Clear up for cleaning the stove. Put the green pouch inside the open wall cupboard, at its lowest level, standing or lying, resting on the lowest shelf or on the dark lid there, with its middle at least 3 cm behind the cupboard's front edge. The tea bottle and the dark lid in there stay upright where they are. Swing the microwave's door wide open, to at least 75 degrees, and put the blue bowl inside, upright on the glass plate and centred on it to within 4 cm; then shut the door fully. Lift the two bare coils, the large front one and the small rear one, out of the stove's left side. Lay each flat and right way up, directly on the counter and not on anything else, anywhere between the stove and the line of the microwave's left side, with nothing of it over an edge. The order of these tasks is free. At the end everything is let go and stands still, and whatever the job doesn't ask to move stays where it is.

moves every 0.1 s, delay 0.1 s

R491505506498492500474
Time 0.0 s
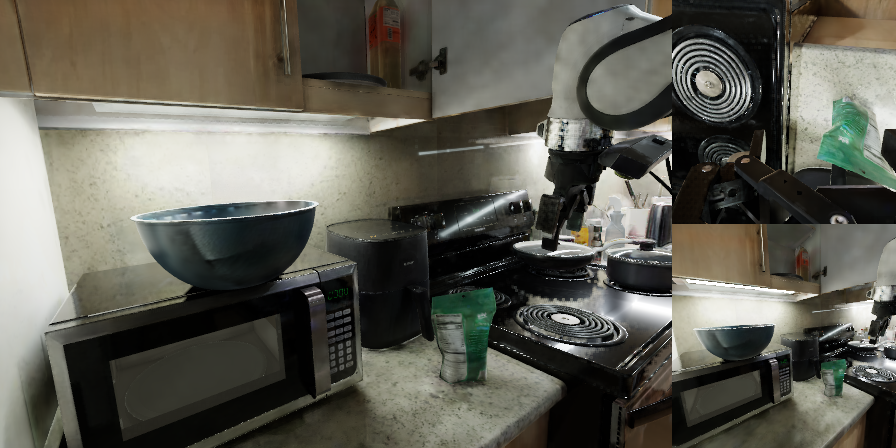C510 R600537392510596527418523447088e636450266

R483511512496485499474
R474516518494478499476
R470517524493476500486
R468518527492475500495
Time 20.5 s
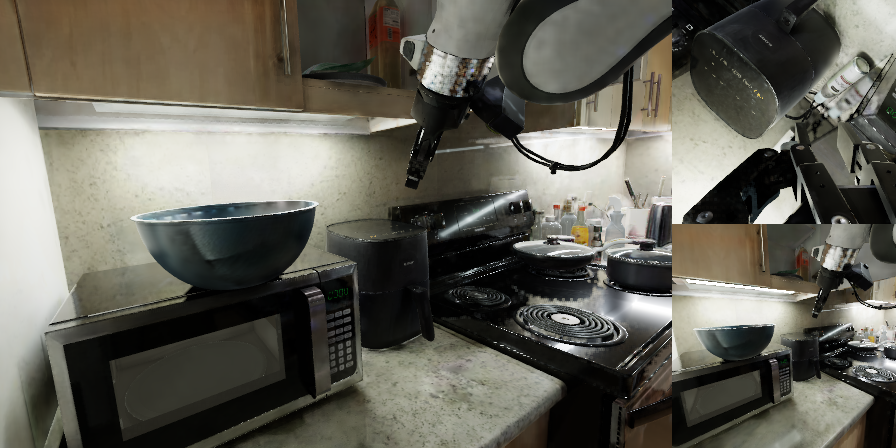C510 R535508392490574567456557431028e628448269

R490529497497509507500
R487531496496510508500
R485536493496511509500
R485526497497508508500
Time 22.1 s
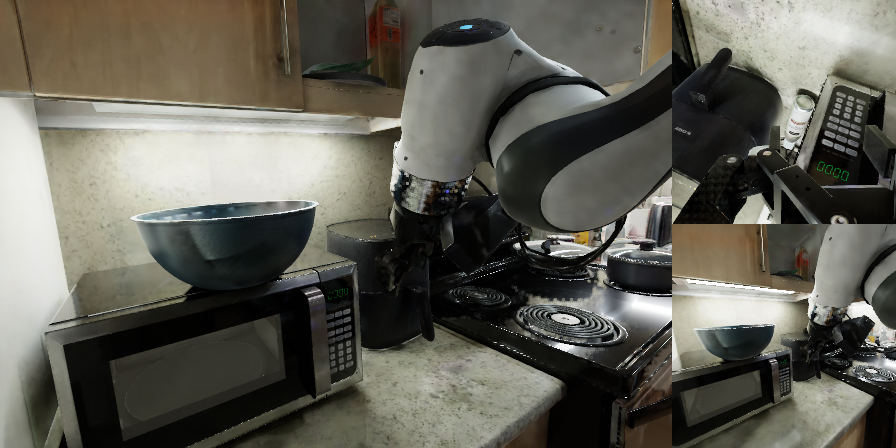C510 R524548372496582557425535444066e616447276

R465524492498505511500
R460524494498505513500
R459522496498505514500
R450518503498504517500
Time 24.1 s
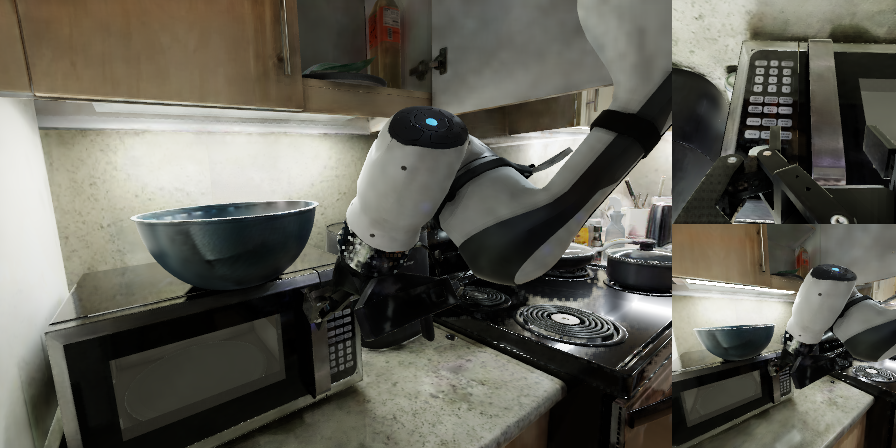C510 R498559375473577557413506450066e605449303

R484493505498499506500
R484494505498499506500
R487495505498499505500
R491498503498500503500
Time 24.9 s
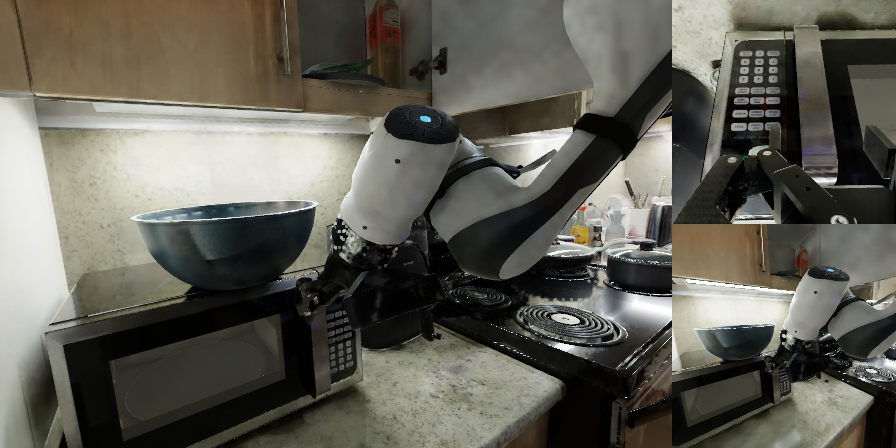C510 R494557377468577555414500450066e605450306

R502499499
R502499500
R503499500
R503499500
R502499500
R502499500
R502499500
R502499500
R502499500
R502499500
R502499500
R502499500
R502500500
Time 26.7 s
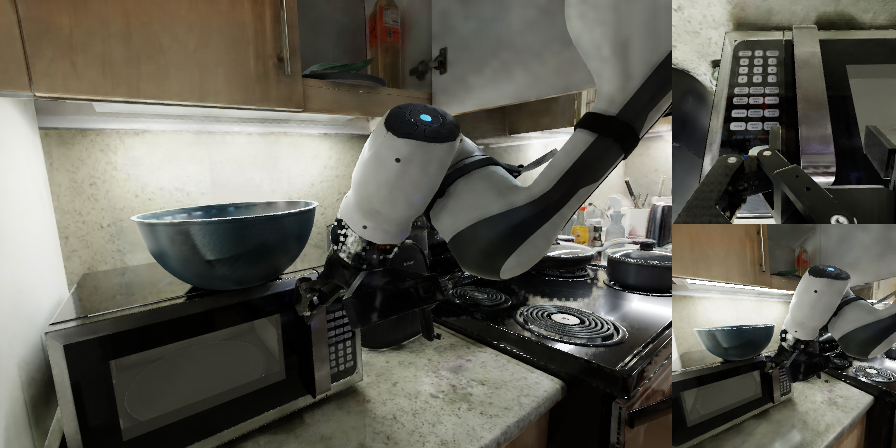C510 R494557377468577555413500450066e605449305

hold
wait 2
R496507506
R493514511
R489519515
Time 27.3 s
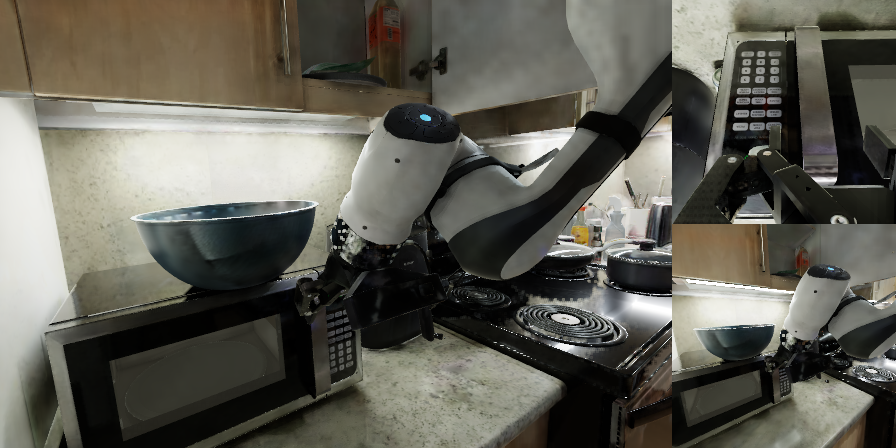C510 R495558377470577556413502451066e604450306

R485522517
R482522518
R483518515498498502500
R483516512
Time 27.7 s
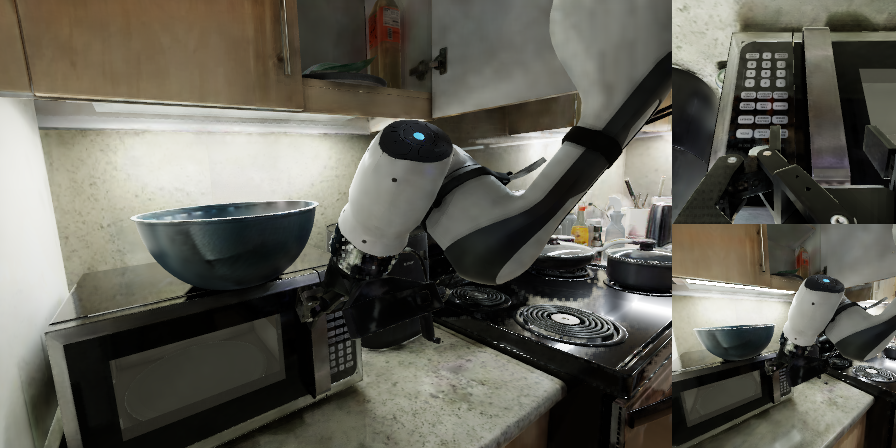C510 R494562381470577556413502451066e603451311

R484514511
R485513510
R485513510
R485514510
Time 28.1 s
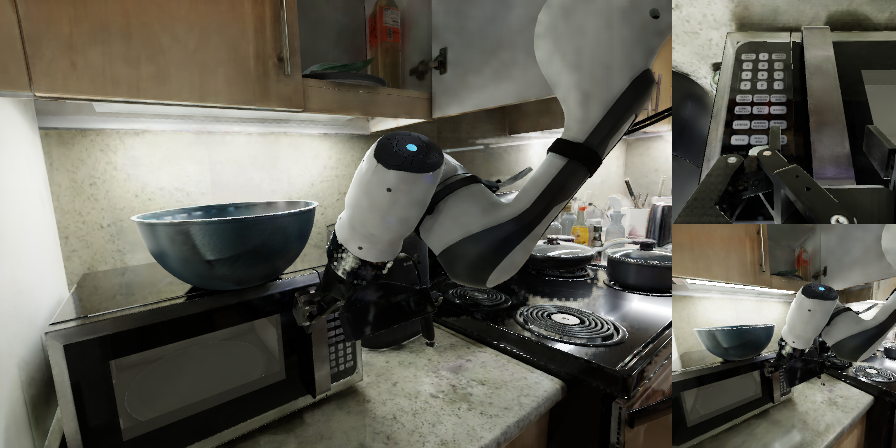C510 R493564383469577556413501450066e602453316

R486515510
R487513509
R488511507
R489509506
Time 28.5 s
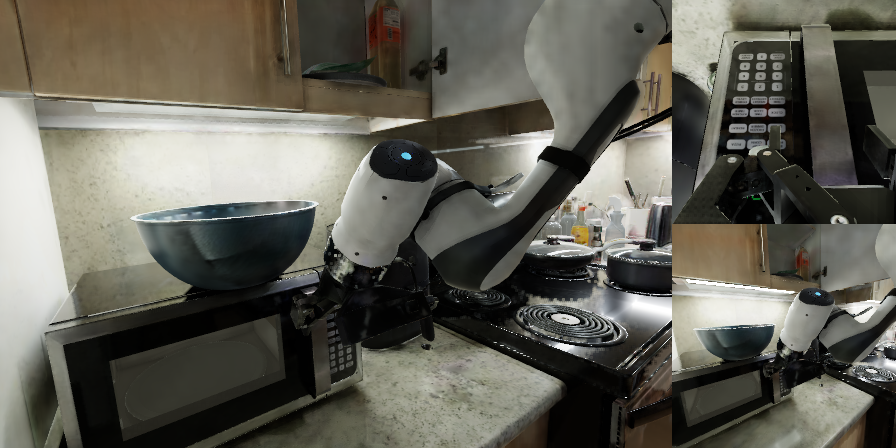C510 R491566384469577555413501450066e601454319

R490507505500499501460
R491507505501499501460
R492507504500500501460
R494506503500500501460
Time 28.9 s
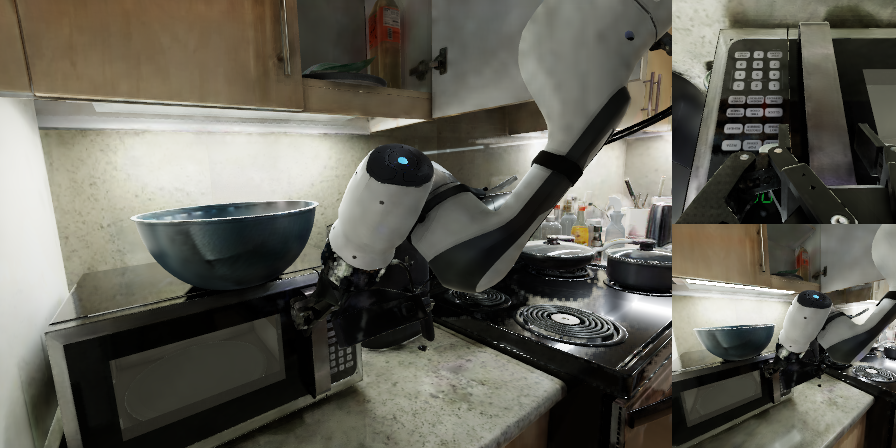C510 R490567385469577556413501450045e601455320

R496503501499500501460
R499500501500500500465
R500499501500500500469
R500499501500500500469
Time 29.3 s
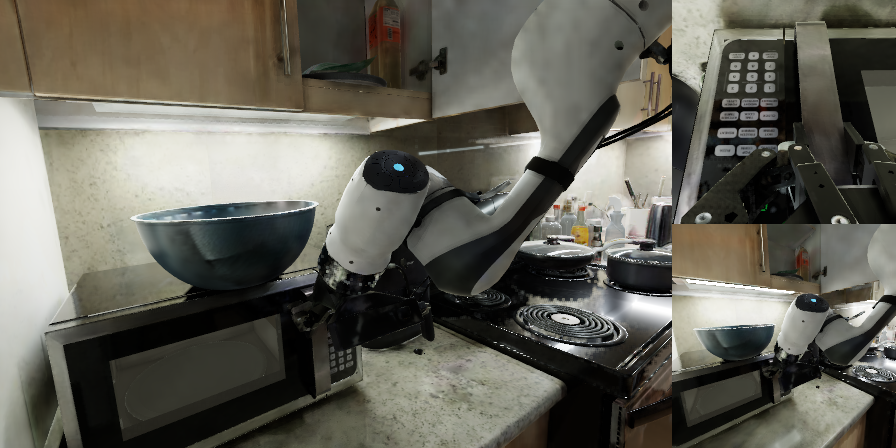C510 R489568385468577556414500450031e600456321

R500499501500500500469
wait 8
R504500491499503499490
R507500482497506499490
R512500468495511498490
R517500454494514497490
R516500454495511497490
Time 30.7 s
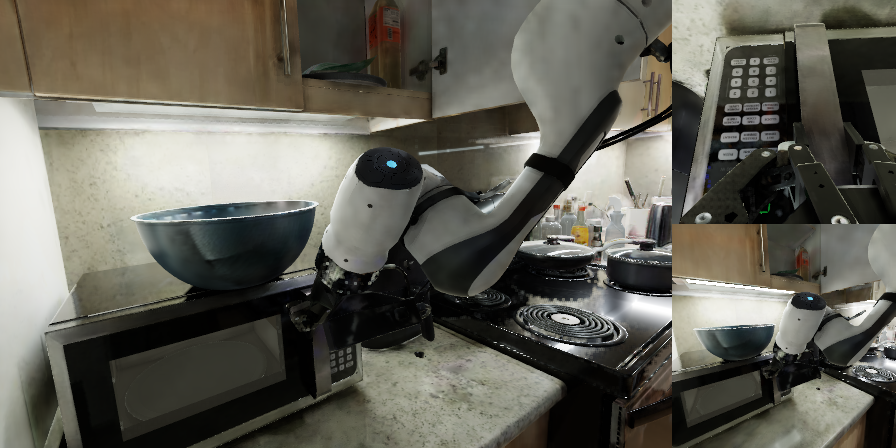C510 R490568383474579555410500457031e600455319

R516500447495512497490
R515499442495512497490
R514499445495511498490
R512499441494512499490
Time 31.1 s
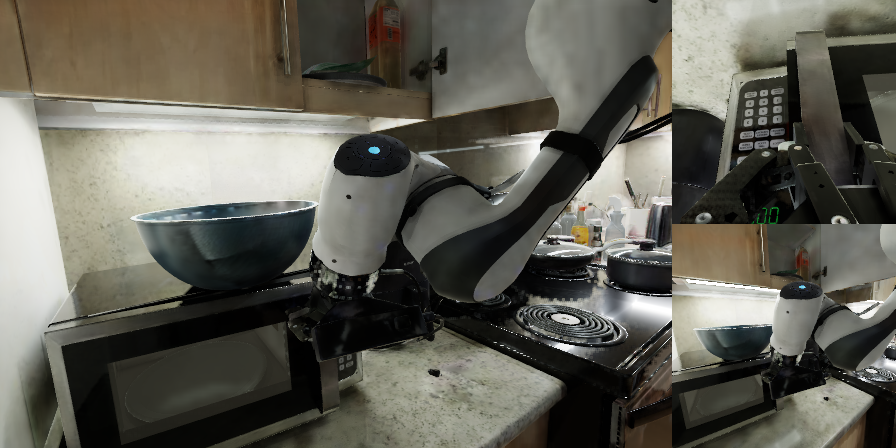C510 R494568372484583554405501470031e600453312

R509499438494513499490
R507499443495511499490
R505499442494512500490
R502499441494512500490
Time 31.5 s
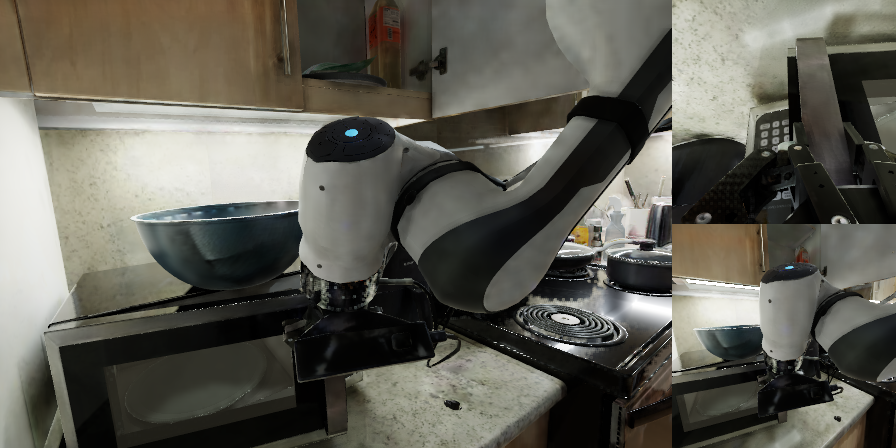C510 R497568359493586551401501484031e600451306

R501499446494511500490
R498499445494511501490
R496499444493512501490
R495499450494511501490
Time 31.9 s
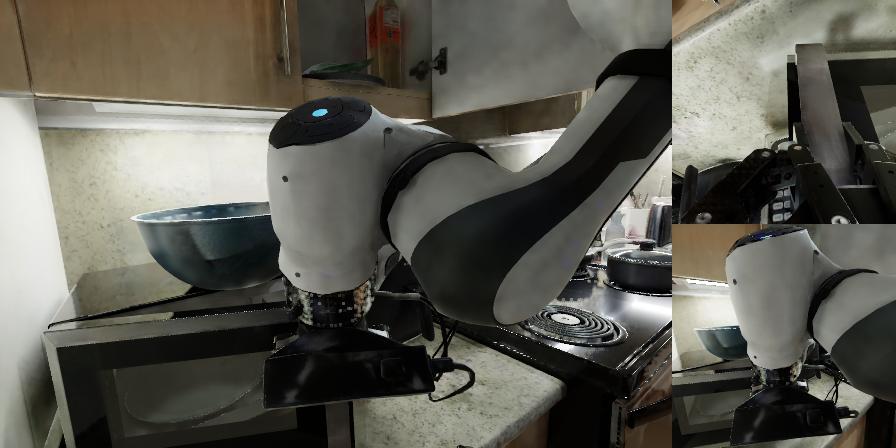C510 R497568345500588547400502497031e599450302

R492498449493513502490
R491498449493514502490
R491498456493514502490
R493498469494511502490
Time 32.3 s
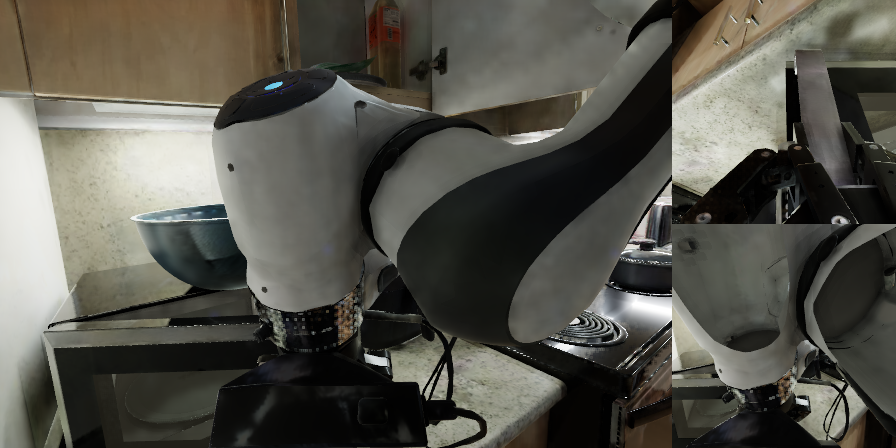C510 R495568331504591542400502507031e597451301

R495498483496507502490
R497498492497505501517
R498498495497504501517
R498498495497504501517
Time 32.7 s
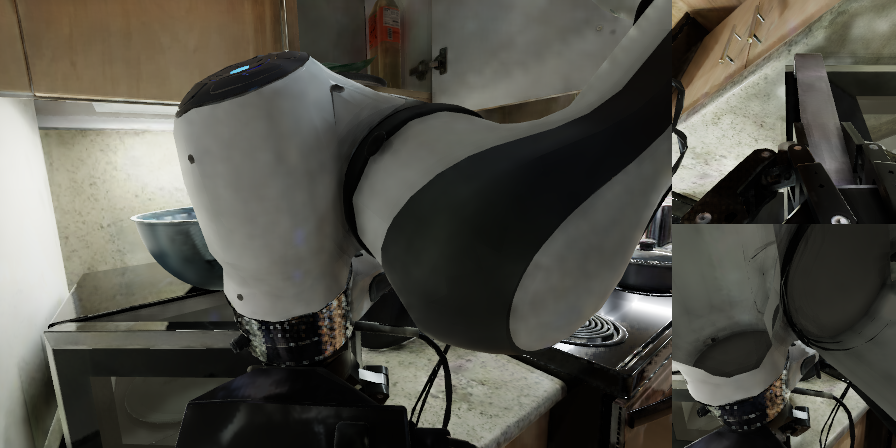C510 R494568328505592540401500512042e596451302

R500499495498503501511
R504502496
R506503497
R506503498
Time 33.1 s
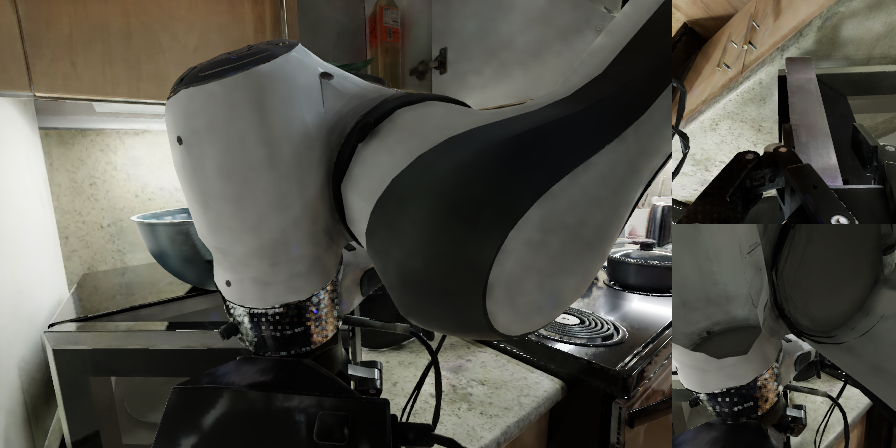C510 R493567327505592538401500514049e596451302

R506502499
R505502500
R504501500
R502500501
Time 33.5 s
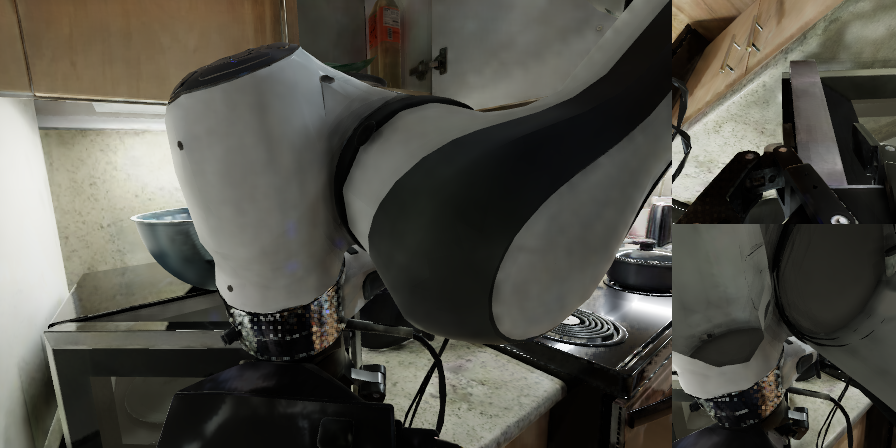C510 R494568326506592538401501514049e596451302

hold
R500475500499495500500
R500451498498491500500
R499429499498487501500
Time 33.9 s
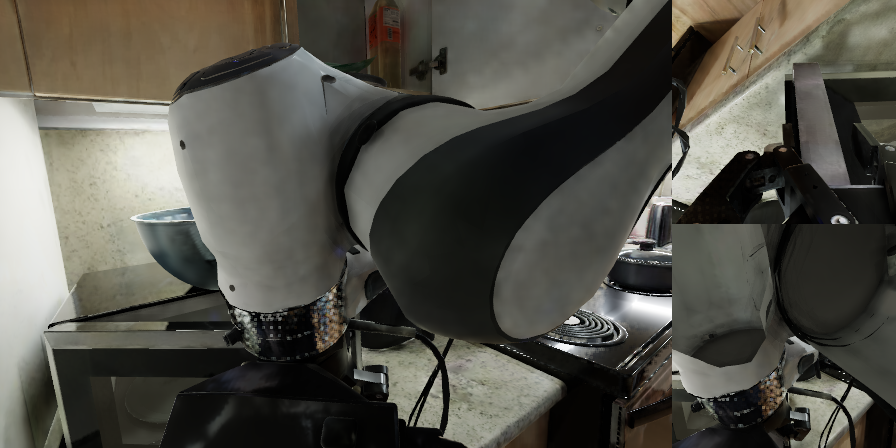C510 R494566325506594535401502512049e598450298

R498414500500485502500
R499422514500483503460
R501435527499482503460
R502459542497483503460
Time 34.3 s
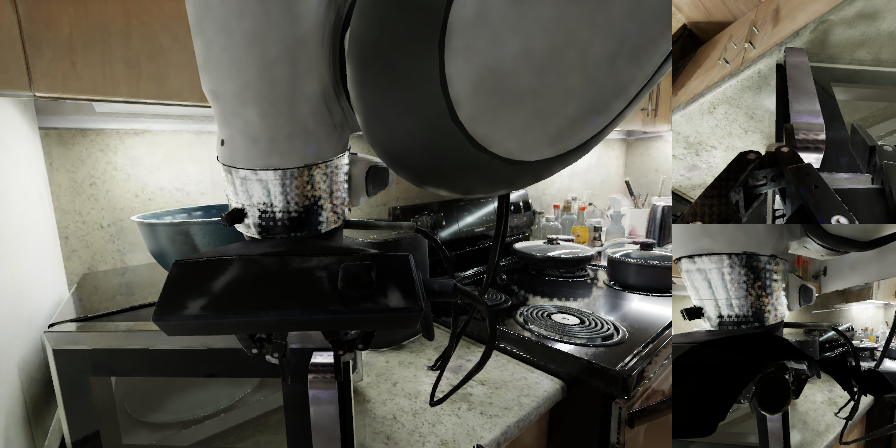C510 R493545326499595532400499498037e606447286

R500478550495485503464
R495491553493485504473
R493498540494488504482
R490505538493487504492
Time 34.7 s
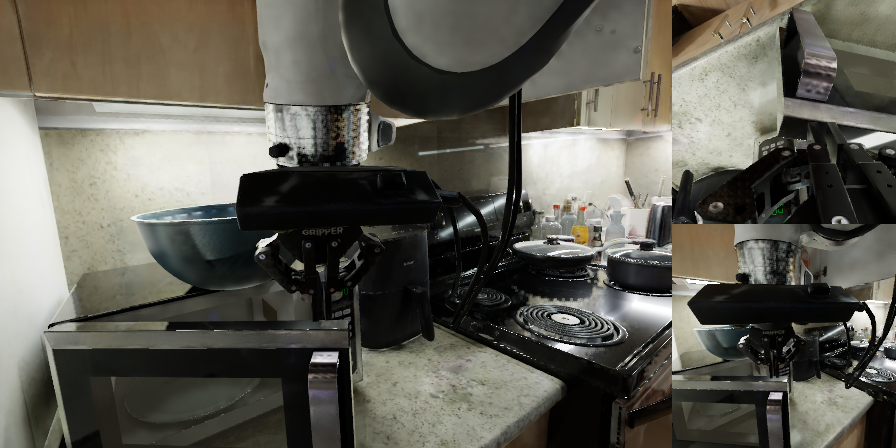C510 R495539341494596527401498486000e609447284

R487510537492486505500
R485511534492486505500
R483522525491487506500
R480533514490487506500
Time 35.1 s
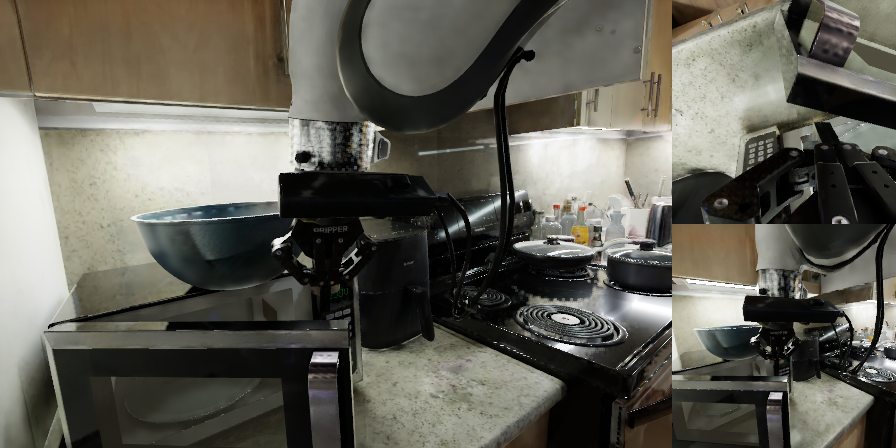C510 R495543349489598519403493476001e607447290

R480536505491487506500
R480529488493488505500
R480519474495490505500
R482509471497492504500
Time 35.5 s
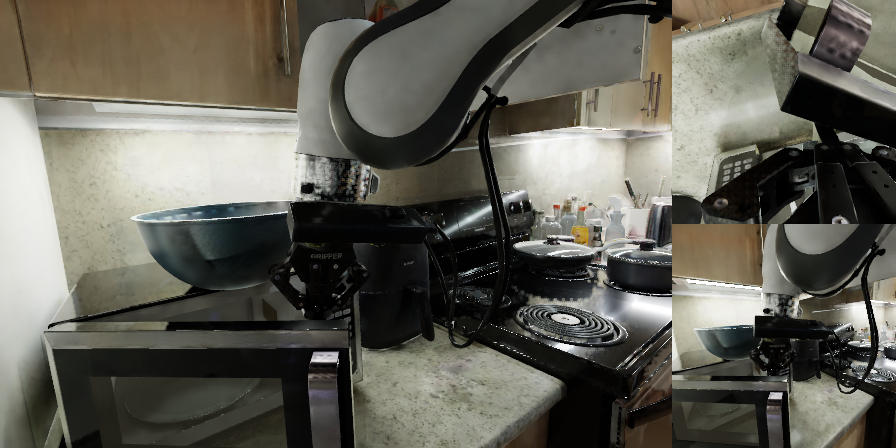C510 R490552348484598508406487468001e604448297

R480502464497491504500
R478500460497489503500
R479500465497490503500
R475500465496489503500
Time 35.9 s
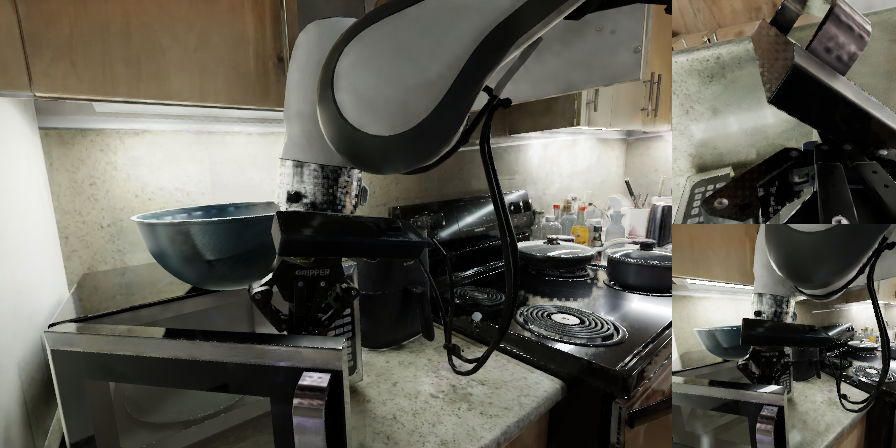C510 R486553336482598503409485461001e603448297

R472500464495488502500
R471500468495488502500
R466499467494488501500
R463499467493487500500
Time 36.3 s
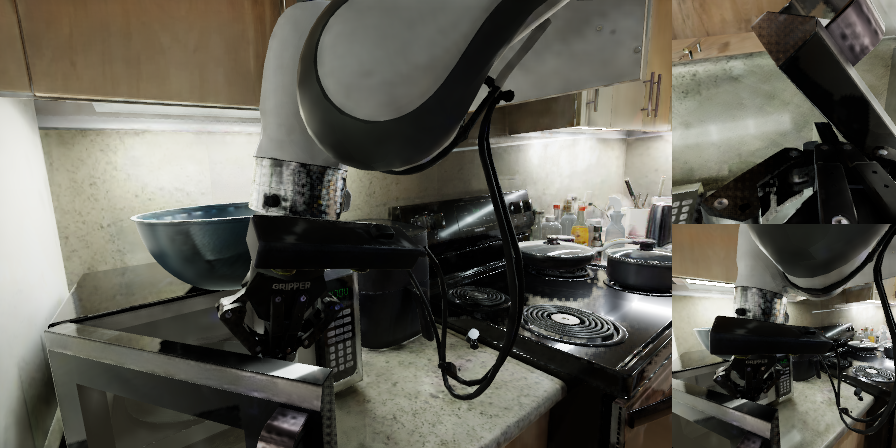C510 R479553324481598497414482452001e600449298

R464499470493487499500
R461500472495487499500
R458501474496486499500
R460502478498487499500
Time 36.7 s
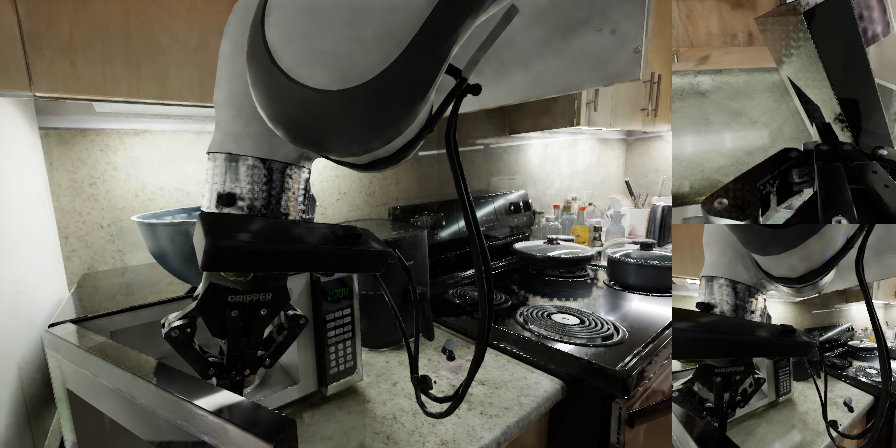C510 R472552315482598491419480445001e596452303

R459502480499488499500
R460503482500489500500
R460503485501490500500
R461503488501491500500
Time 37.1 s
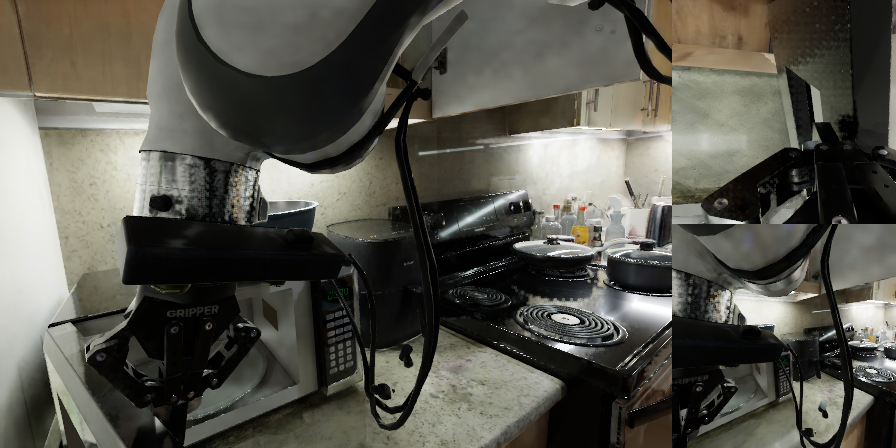C510 R462552308482598488426479436001e589455308

R475489500501493499500
R487475512501495499500
R500455523502497499540
R509441528502497500540
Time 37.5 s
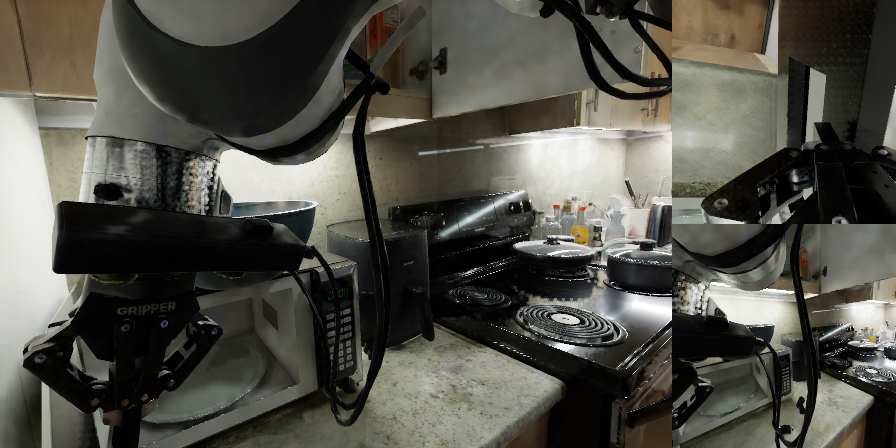C510 R457545308483598487429479433007e587457309

R514429525502498500540
R515422521502498500540
R514420516502498500532
R513421514501498500523
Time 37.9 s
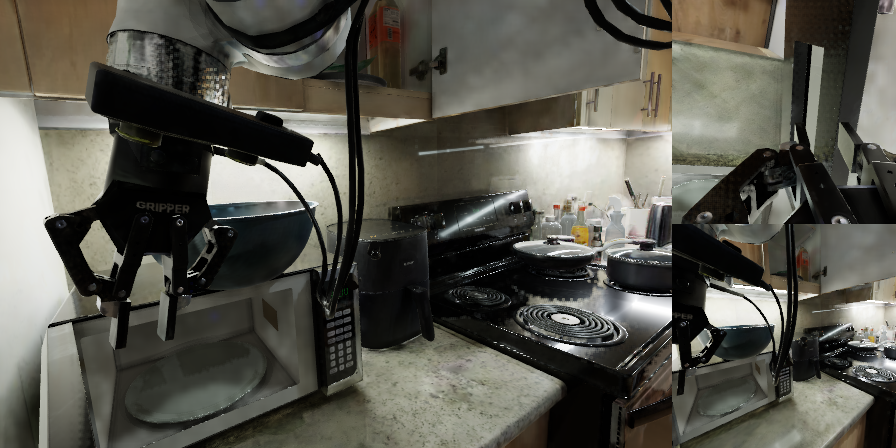C510 R461525313483598488429479433038e591454306

R509445511501498499515
R505470509500498499506
R501491507
R499501506
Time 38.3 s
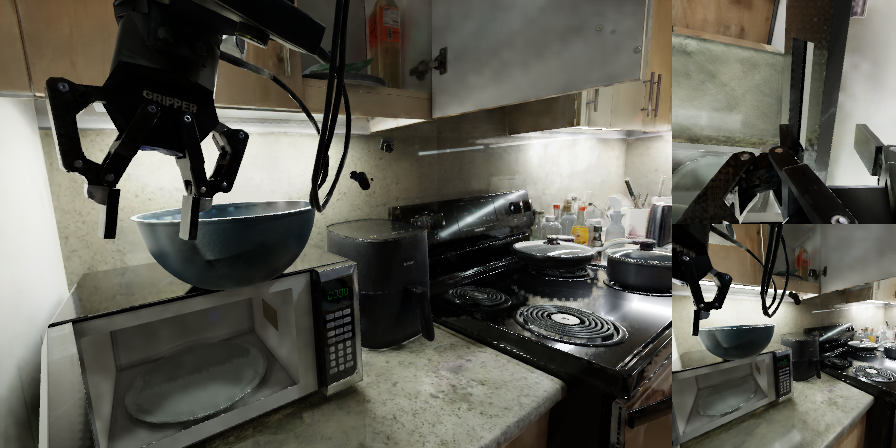C510 R463511314483598489429480432053e593453304

R498502506
R498502506
R498501506
R498500505
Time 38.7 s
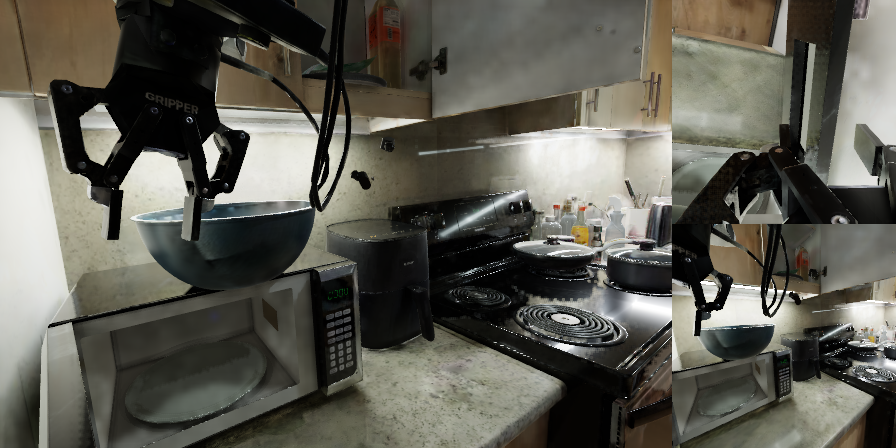C510 R463512315484598488430480431053e593453304

R498499502
hold
R499499498
hold
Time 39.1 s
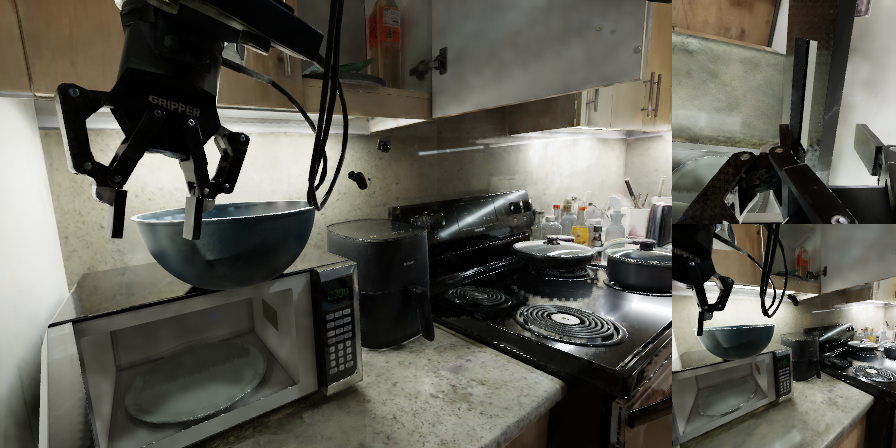C510 R463512316484598488430480431053e592453305

hold
hold
hold
hold
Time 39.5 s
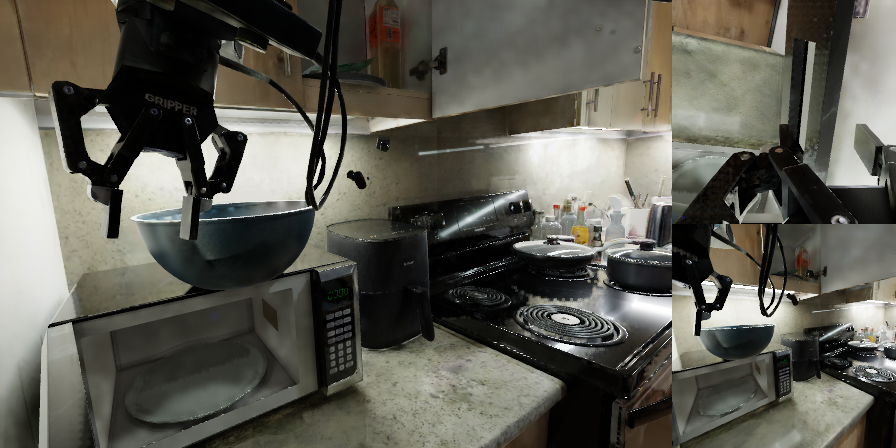C510 R463512316484598488430480431053e592453305

R501500502e502499498
R501501503502498501500e502499497
R502503506504495501500e503498496
R503504509506491502500e504497495
R504505514508487502500e505497492
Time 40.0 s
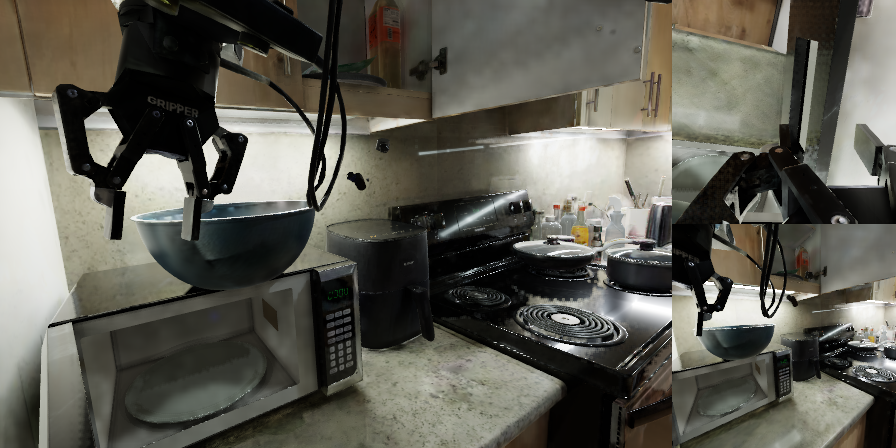C510 R463512317484598488433480428053e592453305

R505507519511484502500e506496490
R507507523514481502500e508494488
R509506526516478503500e511493486
R510505528517476503500e513492484
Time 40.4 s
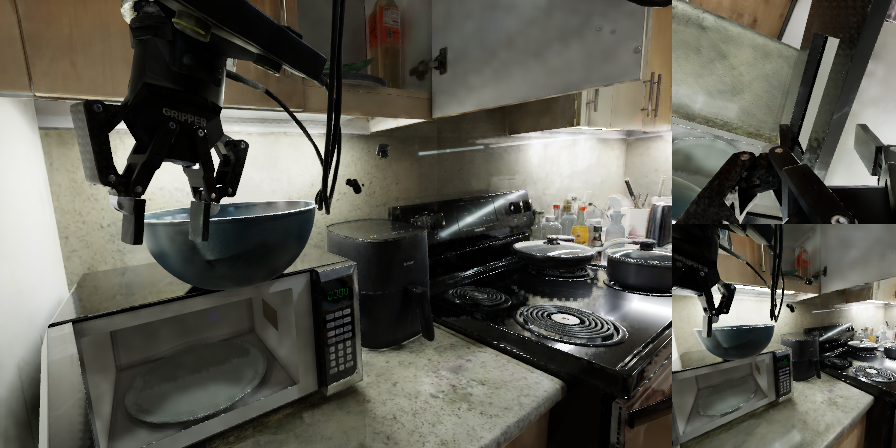C510 R463514322485599493448486416053e592453304

R512504531518474503500e516491483
R514502533518472503500e517491483
R516500534519470502500e519490484
R517499535519469502500e521490484
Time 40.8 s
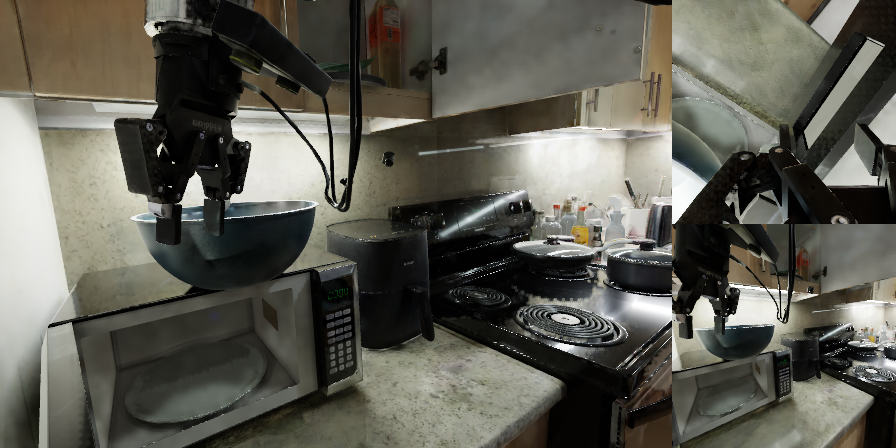C510 R466514331484599503473499404053e594452301

R519497535519469501500e522490485
R520496534518468500500e523491486
R521495533518468500500e523491486
R521494532518468499500e524491487
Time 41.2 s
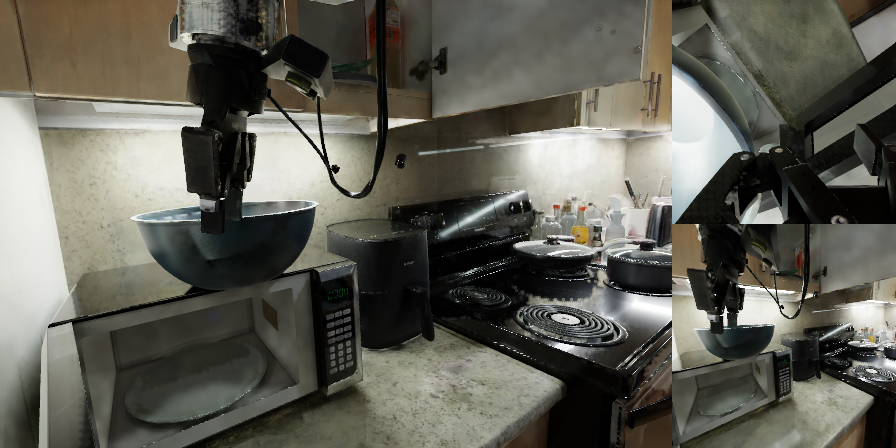C510 R470513342482598513505514401053e597450299

R521494531517469499500e524492488
R521494529516470498500e524493490
R521495527515472498500e523493491
R520495525515474498500e523494492
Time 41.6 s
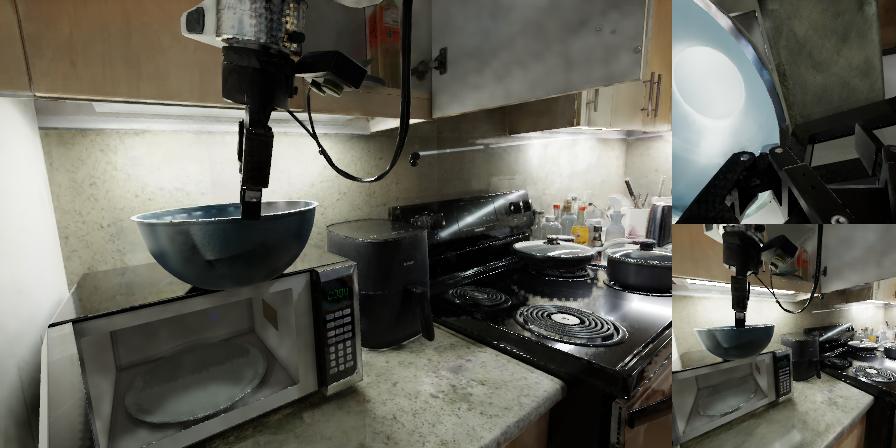C510 R476510351480596520534526410053e602449297

R518496522513476498500e522494494
R517497519512478499500e521495495
R514498515511480499500e520496496
R512499512509483499500e519496497
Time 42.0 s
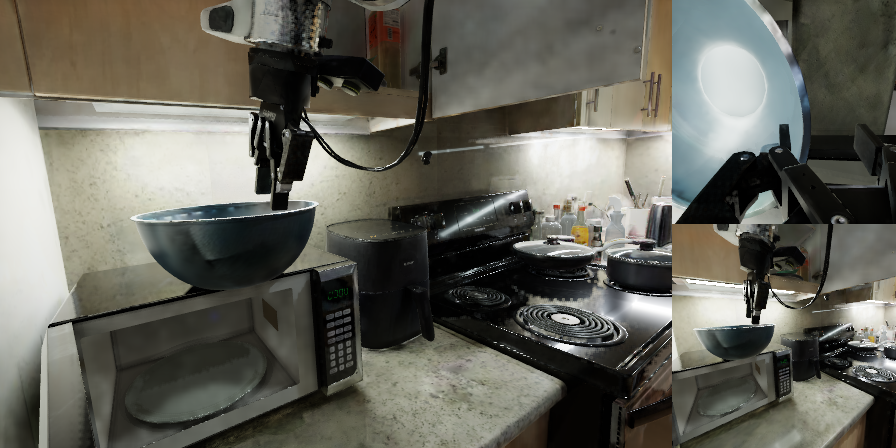C510 R480508359478594525553533422053e605448297

R510501508507486500500e516497498
R507501505506490501500e514497498
R504502502505493501500e511498498
R502502500504496502500
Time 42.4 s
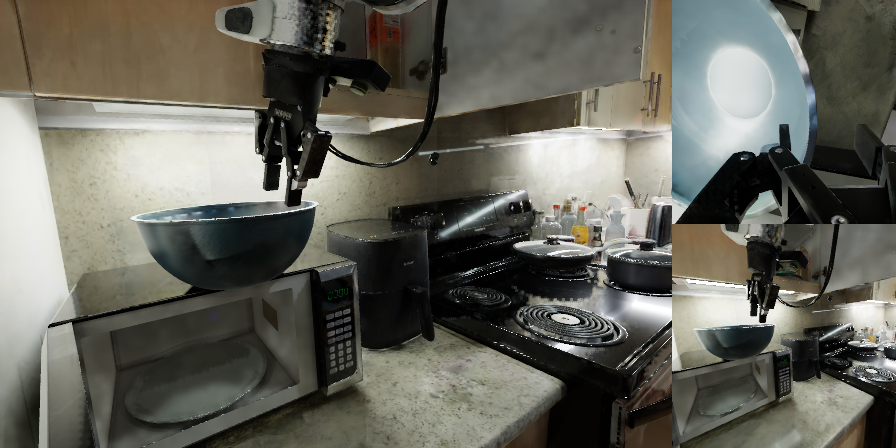C510 R482507361477594526561535429053e607447296

R501502498503497502500
R501502499503497502500
R501502499503497502500
R501502499502498502500
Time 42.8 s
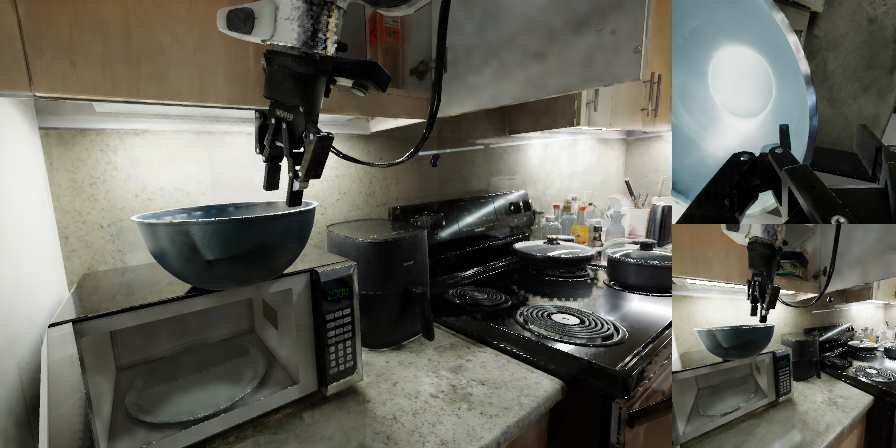C510 R482508361476593527562536431053e608447296

R502501499
hold
hold
hold
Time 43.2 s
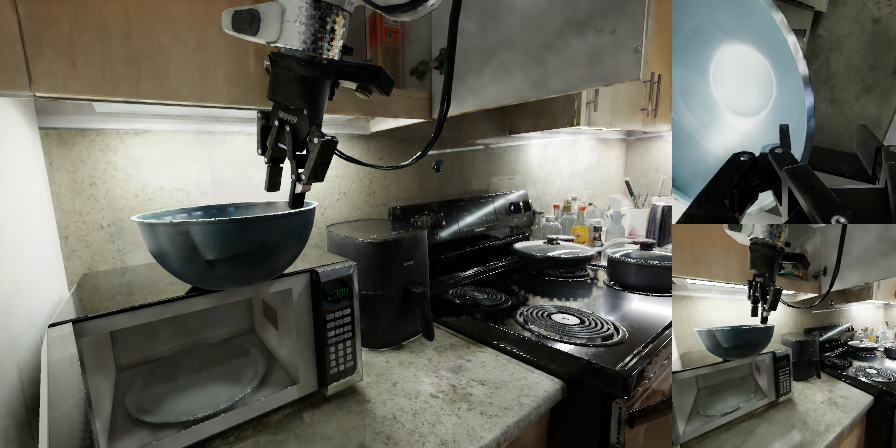C510 R483508361475593528563538432053e610447296

hold
R498500501
R498500501
R498500501
R498500501
R498500501
R498500501
R498500501
R498500501
R498500501
R498500501
R498500501
R498500501
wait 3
